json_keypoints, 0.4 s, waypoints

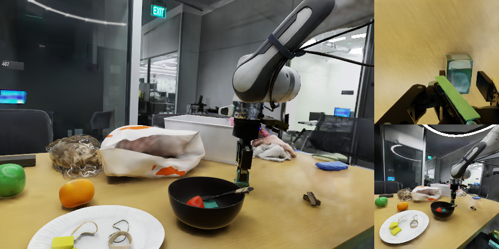R 392 -164 50, 0 0 -100, -56 83 0, 42. Camera 97 478 279, 62 -77 -13, -77 -63 6
{"arm": {"points": [391.9, -164.0, 169.6, 409.1, -189.2, 49.5, 374.3, -137.8, 49.8]}}

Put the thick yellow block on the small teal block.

{"arm": {"points": [393.3, -152.6, 216.0, 410.5, -177.4, 95.8, 374.5, -126.7, 96.2]}}
